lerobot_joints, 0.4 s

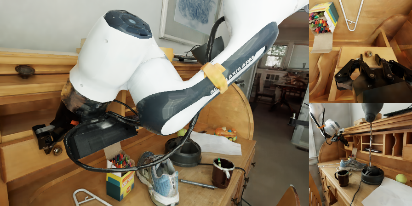R joints -5 36 27 -97 -69 154 74, 751 252 210, 62 -2 -79, 6 100 2, 42. Camera 358 469 436, 51 -82 -25, -83 -55 9
{"j1.pos": -4.5, "j2.pos": 36.2, "j3.pos": 27.1, "j4.pos": -96.8, "j5.pos": -69.0, "j6.pos": 154.4, "j7.pos": 73.9, "grip.pos": 50}

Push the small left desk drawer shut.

{"j1.pos": -4.3, "j2.pos": 35.8, "j3.pos": 27.8, "j4.pos": -96.4, "j5.pos": -67.8, "j6.pos": 152.3, "j7.pos": 71.9, "grip.pos": 50}
